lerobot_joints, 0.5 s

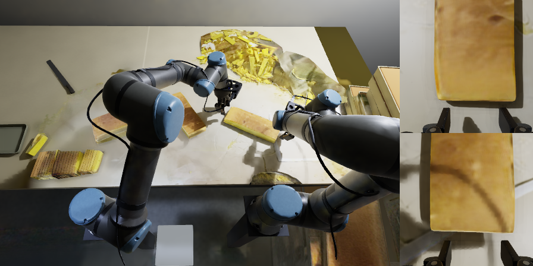R joints -101 -93 -137 -36 103 -72, 372 -464 42, 12 22 -97, 88 -48 0, 58. L joints -119 -128 -83 -57 76 89, 517 -191 42, -13 -23 -96, -88 47 0, 58. Camera -187 -28 988, 51 -3 -86, -2 -100 2
{"right_j1.pos": -100.5, "right_j2.pos": -93.1, "right_j3.pos": -136.9, "right_j4.pos": -36.4, "right_j5.pos": 103.0, "right_j6.pos": -72.3, "right_grip.pos": 66, "left_j1.pos": -118.8, "left_j2.pos": -128.2, "left_j3.pos": -83.5, "left_j4.pos": -57.4, "left_j5.pos": 76.1, "left_j6.pos": 88.8, "left_grip.pos": 66}

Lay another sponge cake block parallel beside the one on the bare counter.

{"right_j1.pos": -100.5, "right_j2.pos": -94.7, "right_j3.pos": -137.7, "right_j4.pos": -34.3, "right_j5.pos": 103.0, "right_j6.pos": -72.3, "right_grip.pos": 67, "left_j1.pos": -118.8, "left_j2.pos": -129.1, "left_j3.pos": -83.8, "left_j4.pos": -56.1, "left_j5.pos": 76.1, "left_j6.pos": 88.9, "left_grip.pos": 66}
